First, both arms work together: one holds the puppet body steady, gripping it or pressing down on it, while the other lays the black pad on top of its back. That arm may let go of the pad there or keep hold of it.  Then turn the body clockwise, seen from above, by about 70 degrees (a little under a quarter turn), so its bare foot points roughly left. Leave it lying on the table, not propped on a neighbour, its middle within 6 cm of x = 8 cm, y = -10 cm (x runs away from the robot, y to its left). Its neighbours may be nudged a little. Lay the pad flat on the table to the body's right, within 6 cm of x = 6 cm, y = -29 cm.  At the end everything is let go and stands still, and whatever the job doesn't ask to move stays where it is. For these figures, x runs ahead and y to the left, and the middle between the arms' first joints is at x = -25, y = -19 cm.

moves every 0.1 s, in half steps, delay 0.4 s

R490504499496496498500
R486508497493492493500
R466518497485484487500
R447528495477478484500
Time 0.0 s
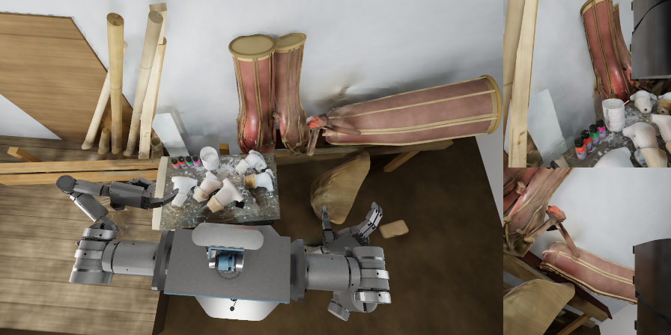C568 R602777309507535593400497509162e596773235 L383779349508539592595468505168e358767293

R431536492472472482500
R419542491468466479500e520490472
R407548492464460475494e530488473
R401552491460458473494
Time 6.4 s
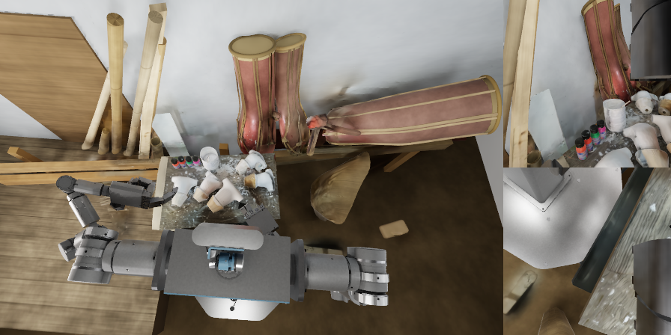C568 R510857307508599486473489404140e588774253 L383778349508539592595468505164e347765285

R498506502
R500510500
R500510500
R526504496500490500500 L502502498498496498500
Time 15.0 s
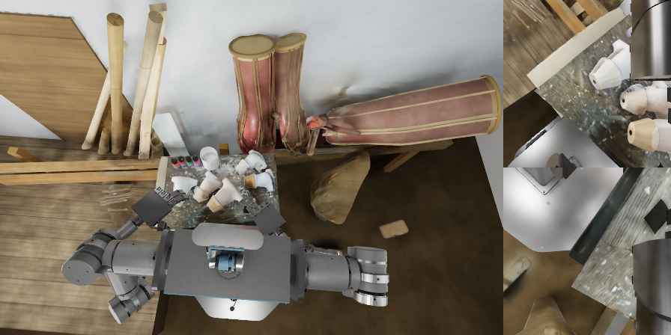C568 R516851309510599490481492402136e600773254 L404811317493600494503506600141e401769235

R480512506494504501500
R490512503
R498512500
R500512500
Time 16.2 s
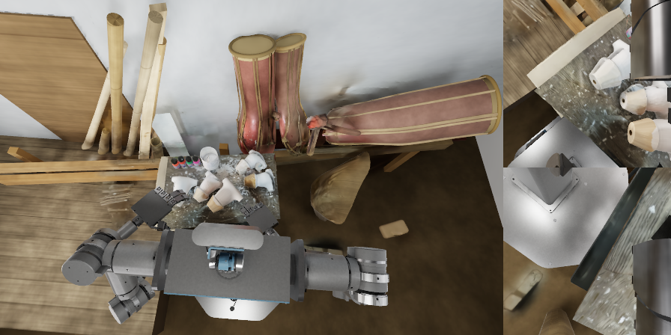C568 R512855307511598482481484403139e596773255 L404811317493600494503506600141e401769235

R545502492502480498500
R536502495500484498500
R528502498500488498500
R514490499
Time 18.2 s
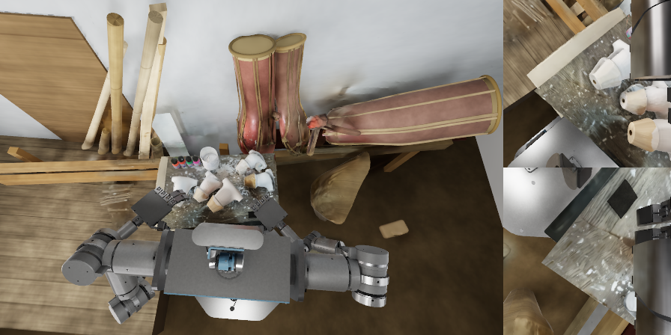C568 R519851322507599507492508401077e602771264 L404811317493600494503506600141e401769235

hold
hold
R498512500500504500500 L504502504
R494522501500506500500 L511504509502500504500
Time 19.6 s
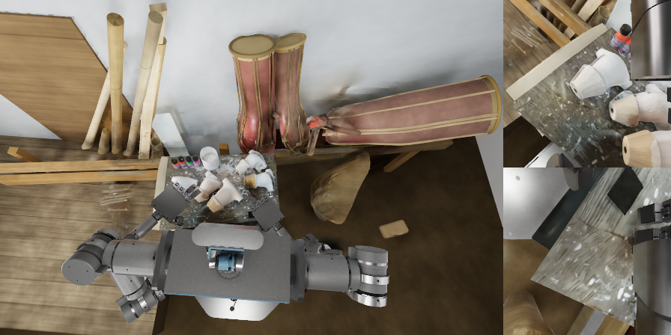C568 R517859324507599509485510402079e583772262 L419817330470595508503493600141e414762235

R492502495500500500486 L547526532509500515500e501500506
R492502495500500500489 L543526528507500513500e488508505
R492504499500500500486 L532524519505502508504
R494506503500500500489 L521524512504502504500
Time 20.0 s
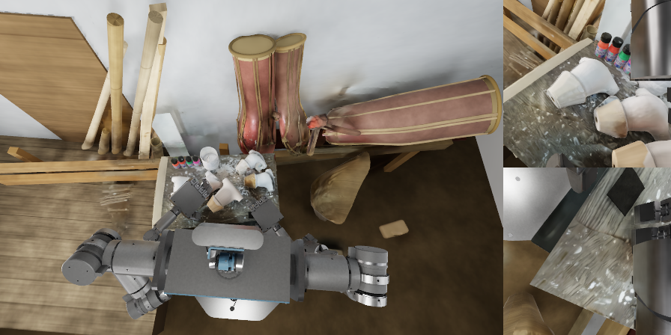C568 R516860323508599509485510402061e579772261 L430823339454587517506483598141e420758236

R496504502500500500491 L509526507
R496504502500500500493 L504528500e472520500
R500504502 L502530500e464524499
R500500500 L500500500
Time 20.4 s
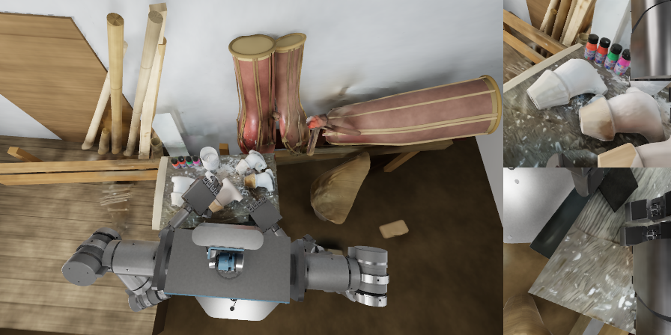C568 R514860323507599508485509402041e575771260 L437829343448582522509479597144e419759238

R500500500 L500500500
L502508500
L502504500
hold
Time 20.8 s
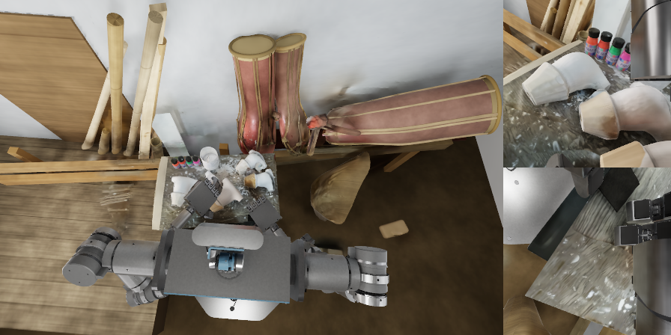C568 R513861323507599508485509401036e571771259 L437834343448583521508480598145e416762239

hold
hold
hold
hold
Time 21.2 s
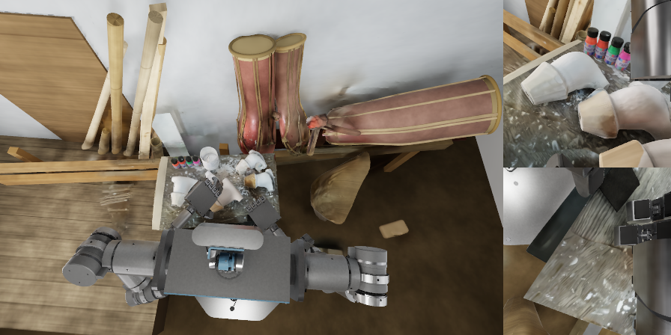C568 R513861323506599508485509401036e571771258 L438834343448583522509480597145e416762239

hold
hold
R500500500498500500512
R500500500500500500512
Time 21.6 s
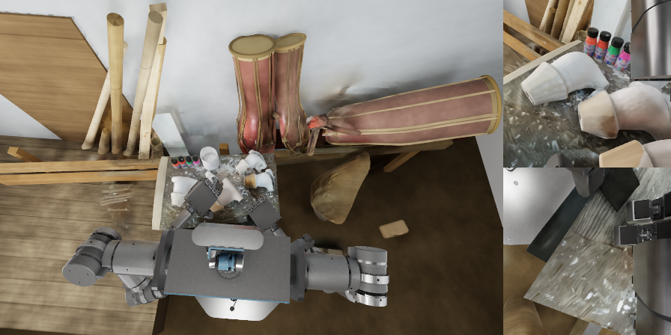C568 R513861323507599508485509401036e571771258 L438834343448582522509480597145e416762239

R500500500500500500505
hold
hold
hold
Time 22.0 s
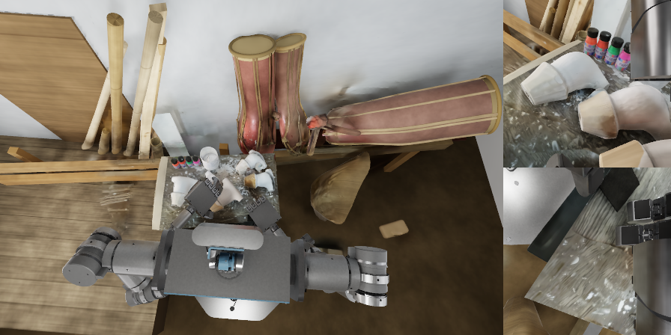C568 R513861323506600508485508401045e571771258 L438834343448582522509480597145e416762239

R498494500500502500509
R498488500500504500509
R500484500498504500510
R503480506498506502506
R500490498500506500500
R499494492500506502500
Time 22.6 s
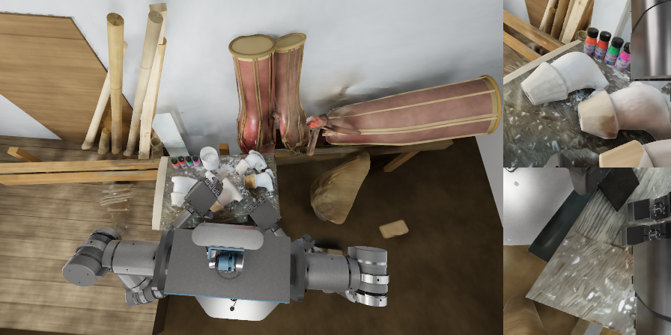C568 R513860322507599508485509401053e573771259 L438834343448582522509480597145e416762239

R499496490500506500500
R499498490
R499504490
R499510492
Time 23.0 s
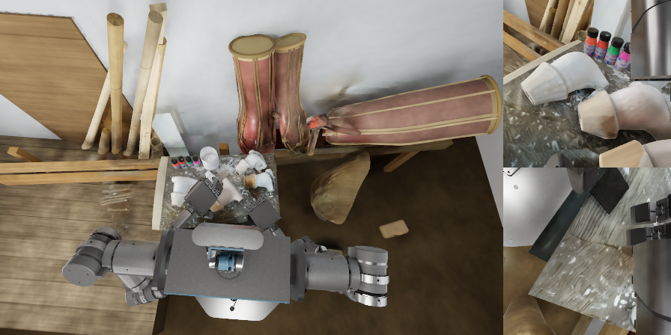C568 R513857322507599507481509402063e581772260 L438834343448582522509480597145e416762239

R500512496
R500512496
R498510498
R496508500
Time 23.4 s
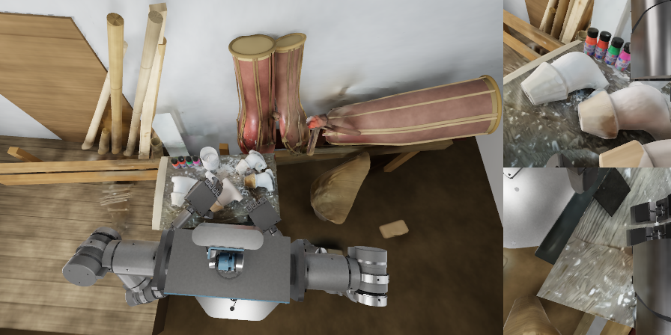C568 R514858321508599507479509403063e580772258 L438834343448582522509480597145e416762239

R494506501500502500492
R494504501500502500492
R492502499500500500491
R492500499500498500494
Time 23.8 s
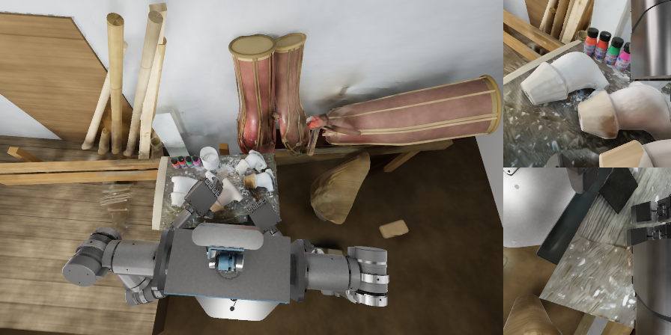C568 R513860321507599508478509403063e574772257 L438834343448582522509480597145e416762239

R494504501500498500488
R496506502500500500489
R498504504502500500491
R498506502502500500493
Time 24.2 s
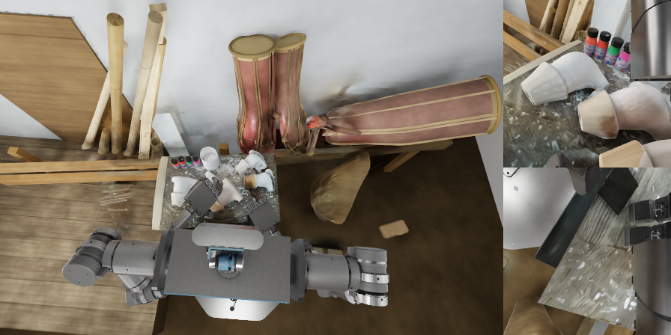C568 R512860321508599507478509403051e569770256 L438834343448582522509480597145e416762239

R498506500
hold
hold
hold
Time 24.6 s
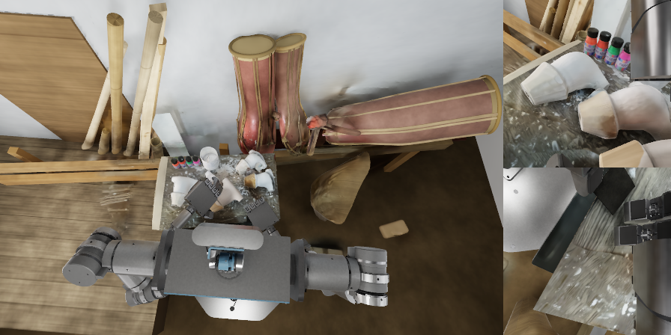C568 R510860321507600506478507403038e568771255 L438834343448582522509480597145e416762239

hold
hold
hold
hold
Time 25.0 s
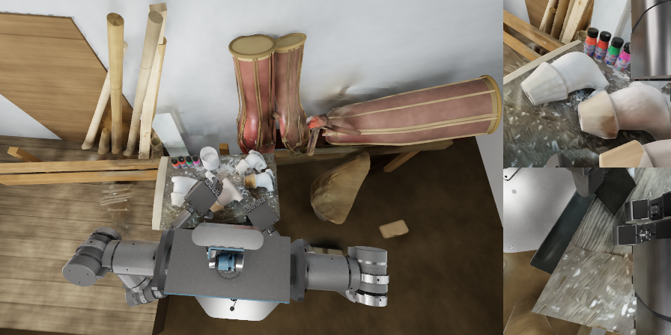C568 R510861321507600507478508403036e569771255 L438834343448582522509480597145e416762239

hold
hold
R502500500500500500506
R502502500500500500506
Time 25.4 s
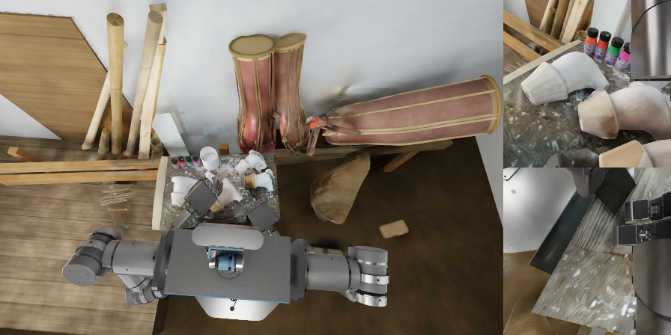C568 R510861321507600507478508403036e569772256 L438834343448582522509480597145e416762239

hold
R500504498 Le467514491
R500506498 Le459516490
R500506500 L504500498
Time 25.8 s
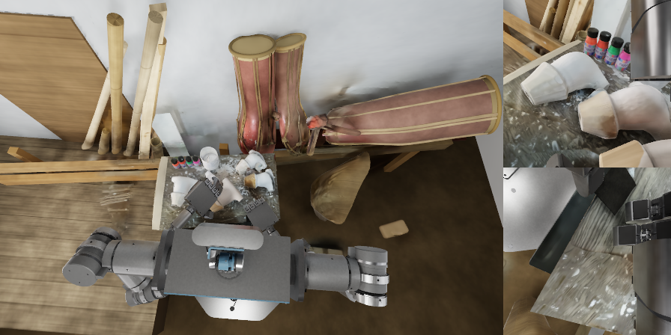C568 R510861321506600507478508403040e569772256 L438834343448582522509480597145e415763239

R500504500500500500492
R500502498502500500492
hold
hold
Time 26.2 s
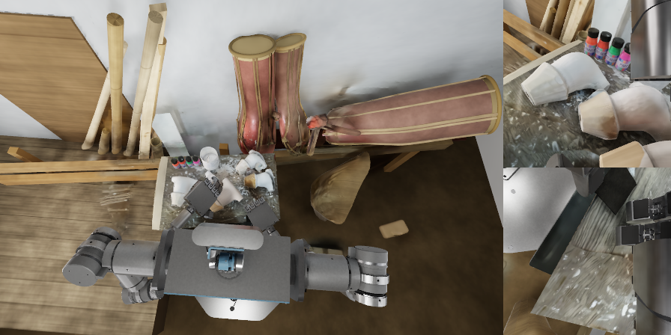C568 R510861321507600507478508403041e570772256 L438834343448583522508479597145e412764238

hold
hold
L500502500
L500506500
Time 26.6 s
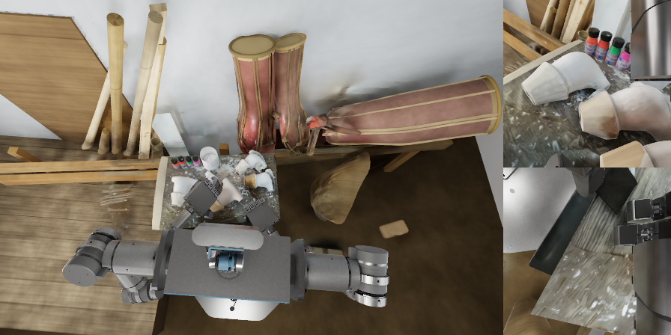C568 R510861322507599508478509403036e570772256 L438834343448583522508480598145e411764238

R502498500 L500512498e478510502
R502494502 L500516500e476512502
R500488504 L504518500
R502484504 L502520498
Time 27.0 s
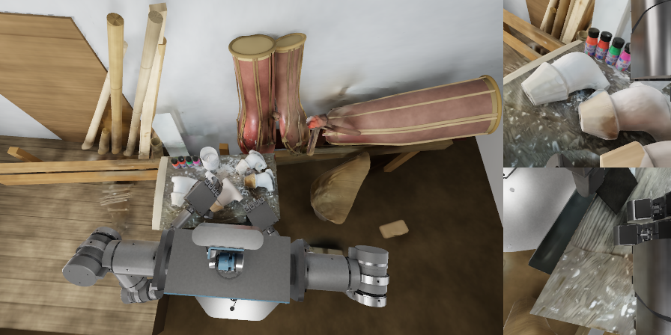C568 R510861322507599508478509403036e570772256 L438835343448583522508480598145e410765238

R506480505498502500493e573498582 L500518498
R505474510500500500493e616502628 L500514498
R506474503496502502491e655512641 L502510496e488506501
R505476488492500503493e694522634 L504510496e484506499
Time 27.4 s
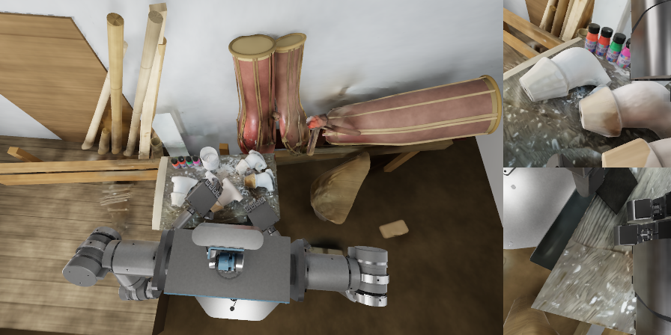C568 R511860322508599507479509403036e566770254 L438839343448582522509479597145e408766239

R500464504e749542637 L505508494
R500452520e792550667 L505504492
R495446516e825552703 L507504485
R493440517e848546743 L508502479
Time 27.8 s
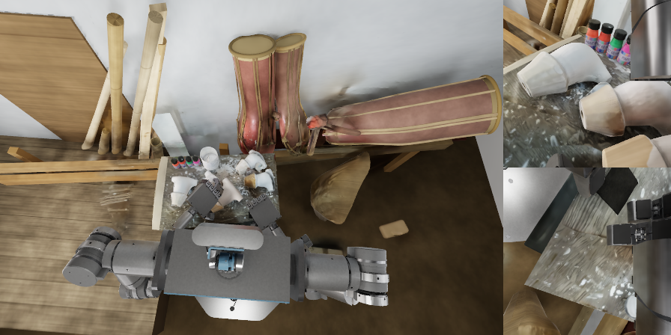C568 R513855323506600505478506403027e556765251 L439841343448582523509479597145e408766239

R482436500500496504500e844528785 L510500473
R455436468495488508500e819496817 L511500469e494490478
R449458442487486509500e775466839 L511502467e492490479
R458480429480484506500e729442845 L513500467
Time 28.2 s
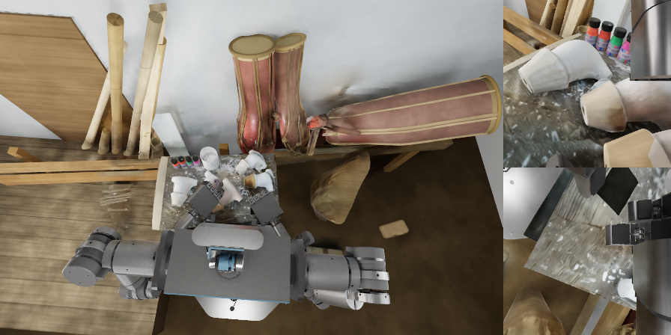C568 R517847331510599508475510404027e556765240 L439841341448582523509479597145e408766238

R470500432478486506500e683426843 L510500471
R483514439480486502500e647416832 L508502475
R496524450482490500500e616410821 L505498486
R511532463484494497500e589406803 L500492496e481502492
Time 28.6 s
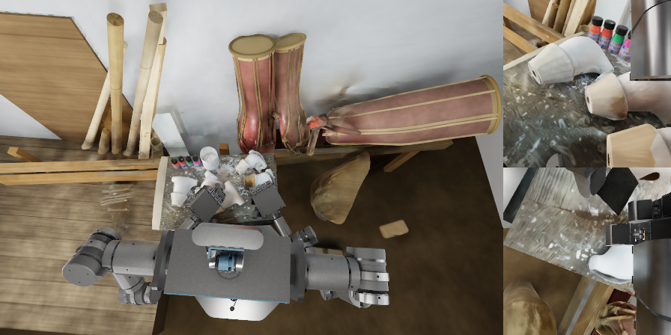C568 R516833338508598515472517405027e578775236 L441841334448582522508479597146e408763234

R524540476485498493500e567402785 L490472505e467504485
R534552481485500489500e545402759 L489452511
R533544491487502491500e524402733 L487458509
R506514495e504404704 L489466507
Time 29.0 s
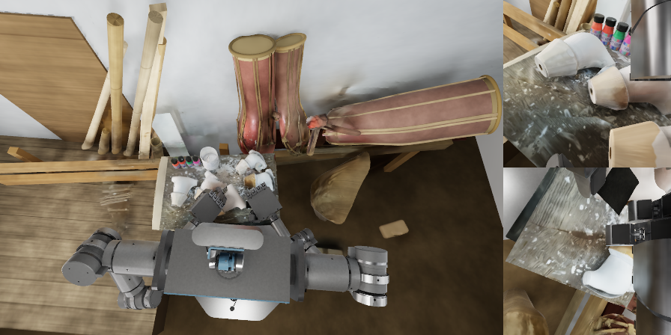C568 R508827331502599514479514403027e594778245 L443841330448582522508480598146e408761231

R500504496e497406695 L495482488493498491494
R499504494e497406693 L503498470488498479494
R499504494e497406693 L505506447479500466500
R499504494e497406693 L506508431472500454500e414506485
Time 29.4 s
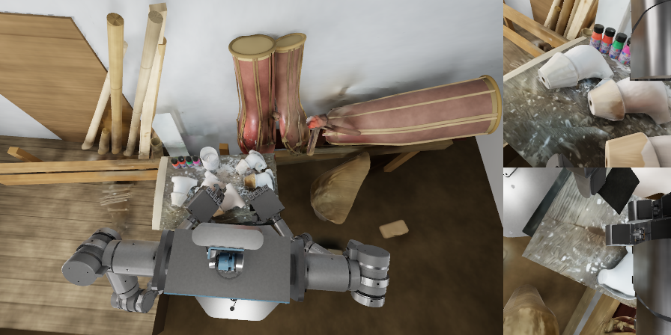C568 R514834330508599507478509403027e601778253 L440832332448583521508480598146e401762228

R500504496e497406693 L504508433474500456500
Re495406693 L504508435474500458500
Re495406693 L501506460486500475500
Re495406693 L499506484495500492500
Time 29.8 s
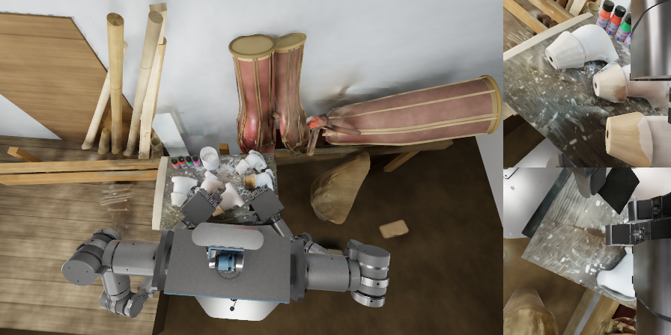C568 R514834330507599507478508403027e601778253 L441832323467594509503492600141e392762226

Re495406693 L501502494
Re495406693
Re495406693
Re495406693
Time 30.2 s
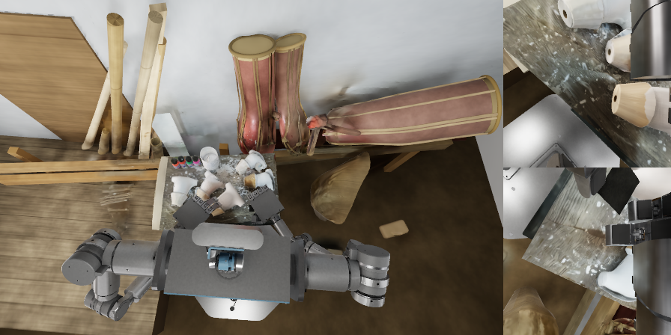C568 R514834330507600507479508403027e601778253 L442833312492600495503506600141e381762224

R489500507500498498500 L498508504
R479500514 L499514510
R458498526498494498500 L499520512
R443500535498488496500 L499526514
R431498542498488496500e439496537 L497524510
R426498547497488494500e429490542 L497522506
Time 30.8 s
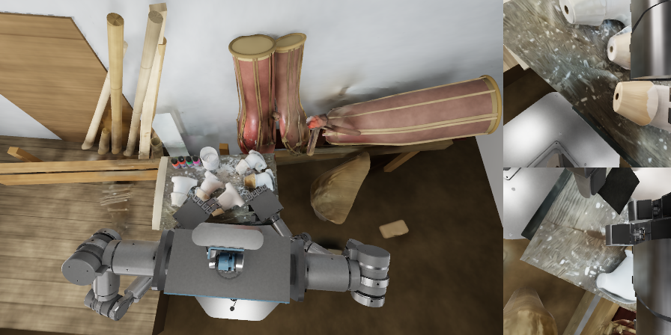C568 R512834331508599506480508402027e598778256 L442835313493600494503506600141e381763225

R426498547496488496500 L496522500
R426496547498488496500 L494520497
R441496541499488494500 L494516497
R450498530498490496500 L496514496
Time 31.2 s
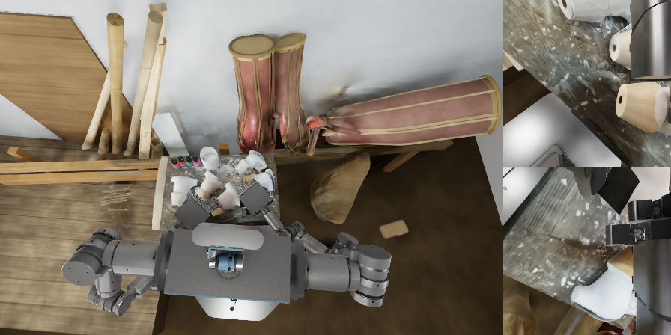C568 R500835338511599505488506401027e589777263 L442839314493600494503506600141e382765228

R472500521 L498508498
R487502509
R496510502
R500516500
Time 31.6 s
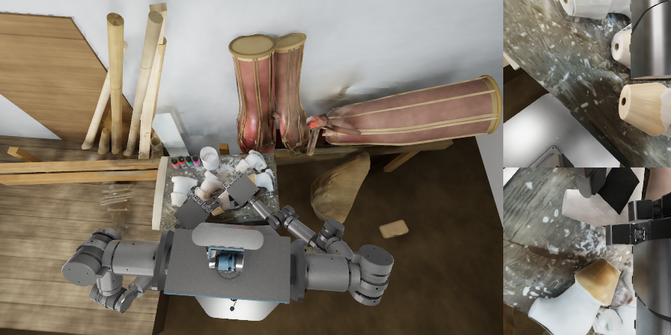C568 R485835348513599502497503400027e576771276 L442842315495600495502506600141e383766230

R500516500 Le512500499
R500514500 Le512500499
R500512500 L496504498
R500510502 L498502498
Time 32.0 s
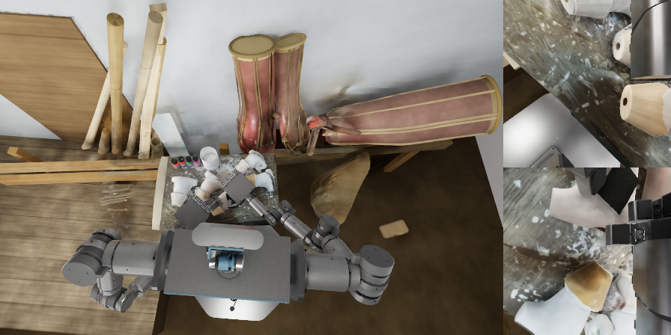C568 R483837349514599503497503400027e571769278 L442842315495600494502506600141e383766230

R500508502
R500506500
R500504500
hold
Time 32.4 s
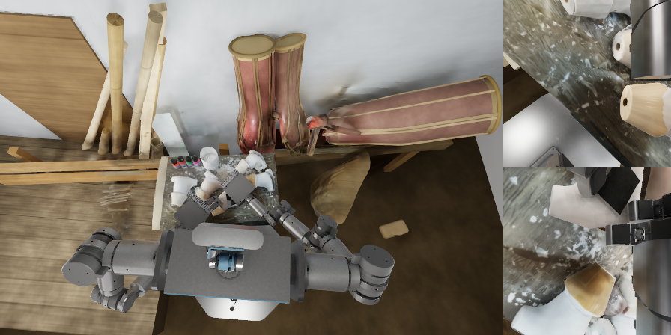C568 R483839349513599503497503400027e569768278 L441842315495600494502506600142e385766230

hold
hold
hold
hold
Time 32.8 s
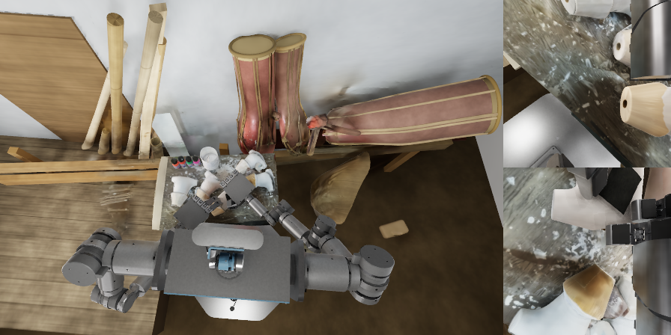C568 R482840349512599503497503400026e568768278 L441842315495600494502506600142e385766229

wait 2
R500502498
R500504498
R502504500
R502504500
hold
R500500500
R500500500500500500500
R498492500
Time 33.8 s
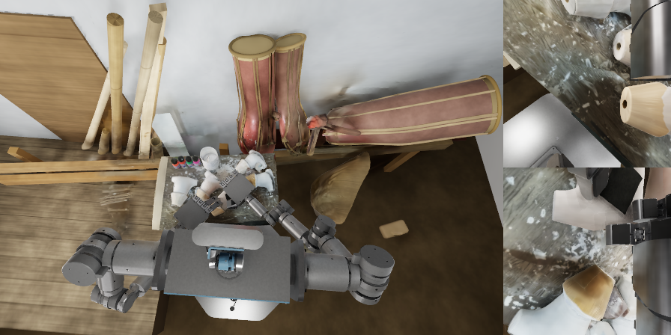C568 R482840349512599503497503400026e568768278 L441842315495600494502506600142e385766229

hold
hold
hold
hold
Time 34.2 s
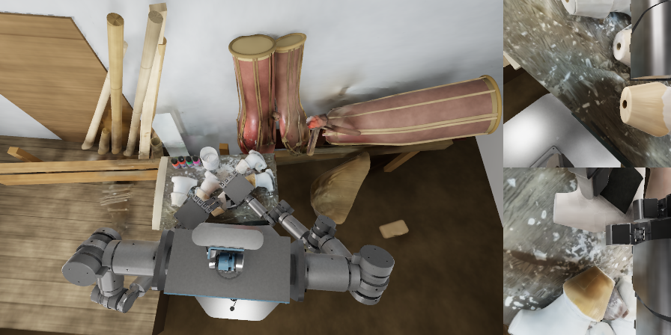C568 R481839348512599503498503400026e568768278 L441842315495600494502506600142e385766229

R500498500
R500494500
R500490500502500496500
R500490500
R502490504505500492500
R509492507509500485500
